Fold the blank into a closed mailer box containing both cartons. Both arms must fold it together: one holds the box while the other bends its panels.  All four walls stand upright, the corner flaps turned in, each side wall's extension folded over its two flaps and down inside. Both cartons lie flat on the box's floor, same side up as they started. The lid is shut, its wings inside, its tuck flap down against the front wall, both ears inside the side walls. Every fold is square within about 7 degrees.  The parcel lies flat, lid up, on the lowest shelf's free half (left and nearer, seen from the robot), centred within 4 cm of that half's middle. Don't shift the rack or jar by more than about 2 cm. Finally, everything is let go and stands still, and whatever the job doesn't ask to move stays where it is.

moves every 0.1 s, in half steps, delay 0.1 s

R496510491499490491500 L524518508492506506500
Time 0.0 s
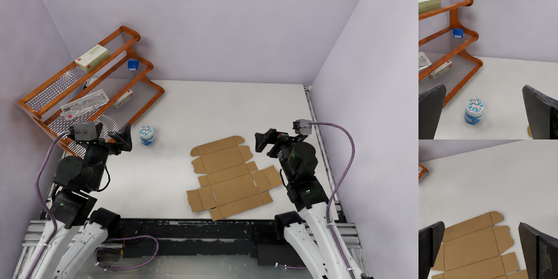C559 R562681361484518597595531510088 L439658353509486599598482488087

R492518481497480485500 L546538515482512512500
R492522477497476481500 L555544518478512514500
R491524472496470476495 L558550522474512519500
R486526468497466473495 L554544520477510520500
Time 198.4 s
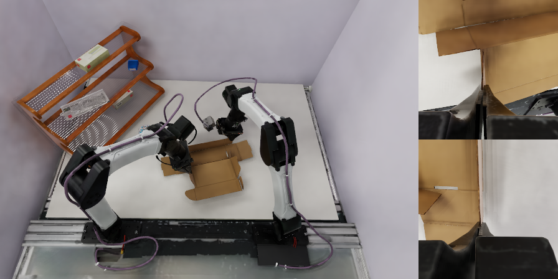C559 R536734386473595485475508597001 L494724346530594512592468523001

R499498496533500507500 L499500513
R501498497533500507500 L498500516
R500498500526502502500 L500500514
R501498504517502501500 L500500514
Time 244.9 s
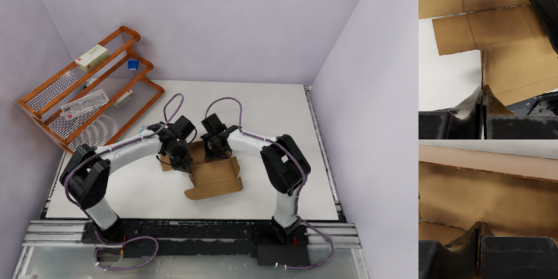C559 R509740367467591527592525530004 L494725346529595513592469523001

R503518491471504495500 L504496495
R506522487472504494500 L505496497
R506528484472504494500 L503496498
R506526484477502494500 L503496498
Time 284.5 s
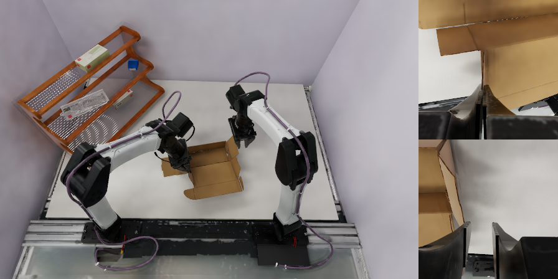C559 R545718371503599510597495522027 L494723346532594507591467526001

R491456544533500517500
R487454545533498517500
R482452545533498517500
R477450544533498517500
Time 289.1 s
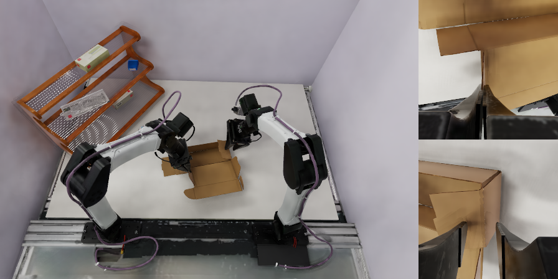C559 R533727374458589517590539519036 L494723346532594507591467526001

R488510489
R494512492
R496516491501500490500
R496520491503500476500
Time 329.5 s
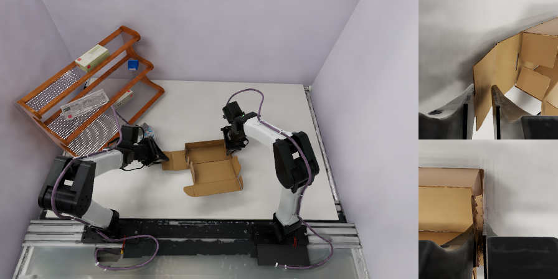C559 R533736373482596521597513521007 L469735364557569544572432514015

L502474499498496501489
L501478497498496501495
L499486496
L499492496
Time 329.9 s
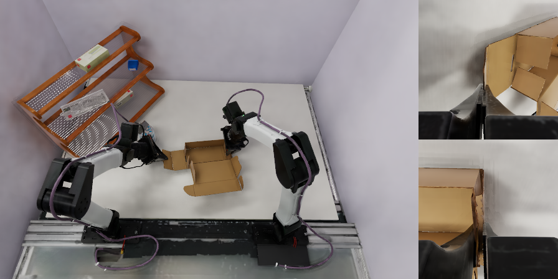C559 R533736372481596521597514520007 L469732364557569544571431514001

L499494496
L499494496
L499494496
L498494497
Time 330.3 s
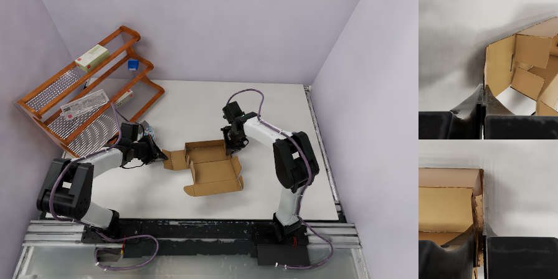C559 R533736372482596520597514521007 L469732364557569544571431515001

L497496499
L497500499
L497502499
L497502499
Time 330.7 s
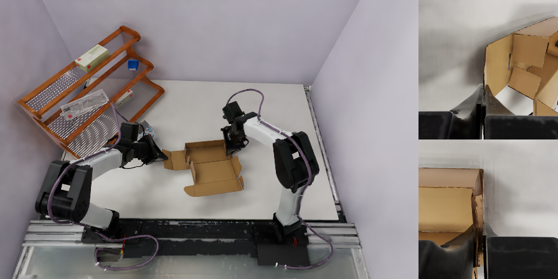C559 R533736372481596520597514521007 L469731363557569545571431515001

L496502501
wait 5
R499500503502500496494 L507496500497500514500
R499500503503500491494 L513490501494498528500
R499500503504500488494 L516488502492498532500
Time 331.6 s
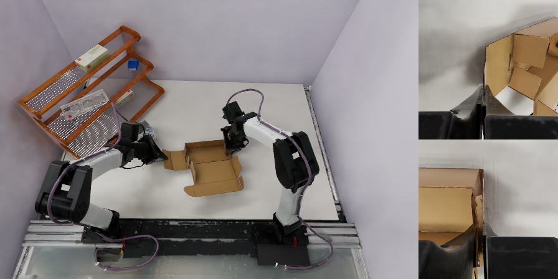C559 R533736372482596520597514521007 L470730364555571544573434516001

R497500502504500485494 L511490502494498530500
R494500502503500486494 L508498497492498527500
R494500502502500484494 L508504497492496527500
R494500502502500484494 L509504499491498525500
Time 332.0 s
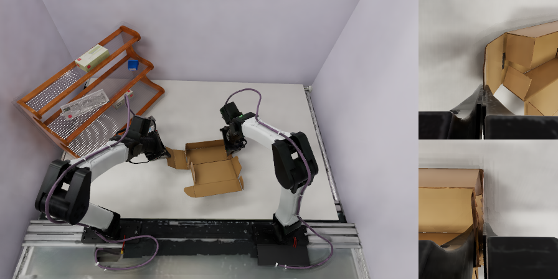C559 R533736372488597523598507521007 L473727364544578544582445516001

R493504500500500486494 L510504501489498524500
R492508498498500489494 L509504499488498522500
R493510500497500492494 L511504498490498521500
R493508500 L512504497490498521500
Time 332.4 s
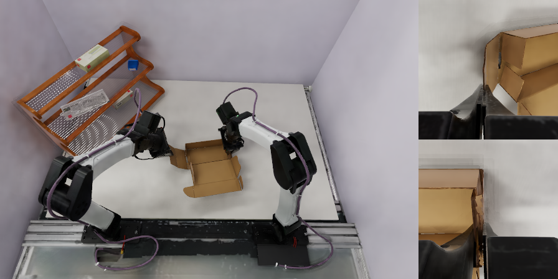C559 R533735373493597525598502520007 L475724365535583542587454517001

R496508501 L512506497490498521500
R496508501 L512504497490498521500
R496508501 L512504497490498521500
R497506499 L518504498489498527500
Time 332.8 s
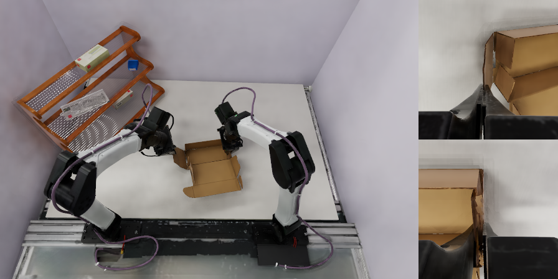C559 R533736373495597524598500521007 L478723366528587541591463518001

L524502501488500532500
L519506499491500525500
L514510496492498527500
L506514491491498525500
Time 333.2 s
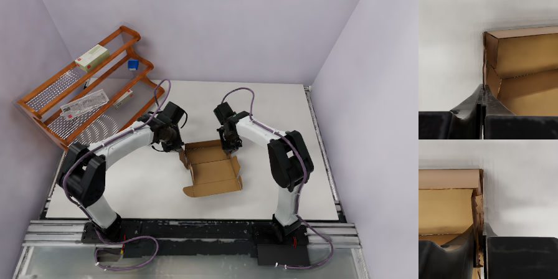C559 R533736373496597524598499520007 L483721367518590539594473519001

L511512495491498525500
L509512496492498520500
L507514496492498520500
L506514494492498520500
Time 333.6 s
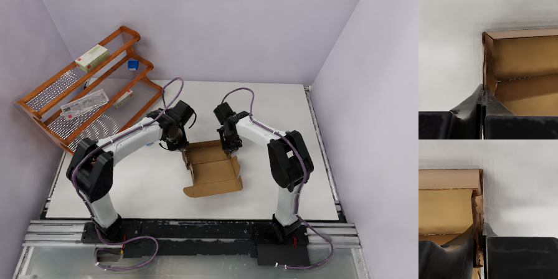C559 R533736373496597523598499520007 L485720367509592537597482519001

L509514496492498520500
L512516497492498520500
L504516495492498517500
L501516494494498513500
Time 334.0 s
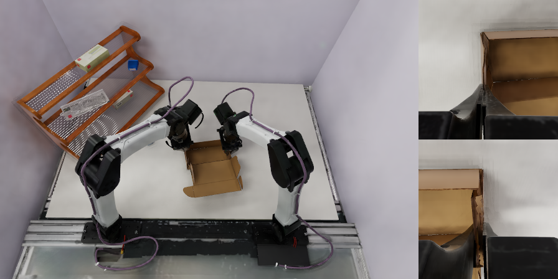C559 R533736373496597523598499520007 L488720368503593536598490520001

L496516493494498509500
L496516493496498508500
L497516495494498506500
L498516494494500506500
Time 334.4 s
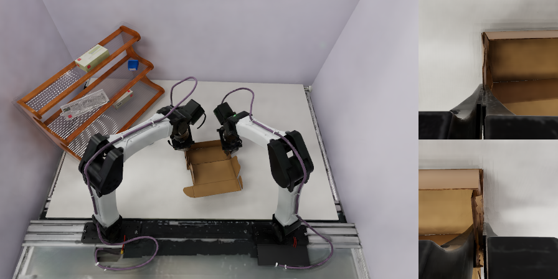C559 R533736373496597523598499520007 L488720368500594535598493520001

L499514496495500503500
L499510496
L499504496
L499502496
